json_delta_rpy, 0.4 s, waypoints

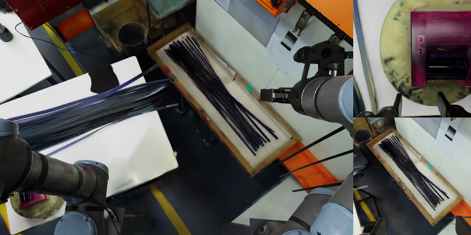R 369 -227 512, 47 3 -88, 3 -100 -2, 88. L 113 690 104, 0 -1 -100, -90 -44 0, 50. Camera 77 -1 1072, 36 6 -93, 8 -100 -4

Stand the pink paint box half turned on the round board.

{"left": {"position": {"x": -2.5, "y": 6.0, "z": 32.6}, "rotation": {"roll": 0.2, "pitch": 0.0, "yaw": 0.0}, "grip": 0.70}}
